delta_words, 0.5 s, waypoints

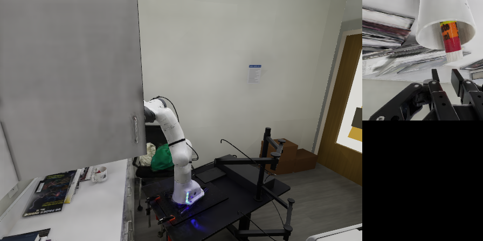R -615 700 1222, -60 60 -53, 66 -1 -75, 24. Camera 857, 0 29 96, 100 0 0

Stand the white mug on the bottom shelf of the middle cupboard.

R left 16 down 28 away 39 tipnear 3 cw 1 tipright 4 open 6
